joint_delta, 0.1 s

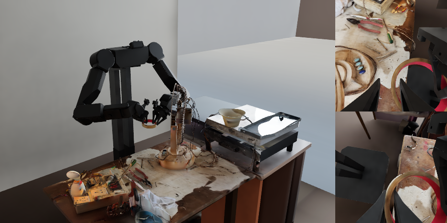R joints -20 34 38 -106 -53 58 69, 268 -74 176, -11 60 -79, 98 19 0, 12. L joints 30 -18 -52 99 41 -24 -59, 355 -62 192, 14 -70 -70, -98 -19 0, 30. Camera 1717 -1164 904, -70 62 -34, 66 75 0

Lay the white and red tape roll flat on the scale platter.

R500500500499500499499488 L499504495494499498498484
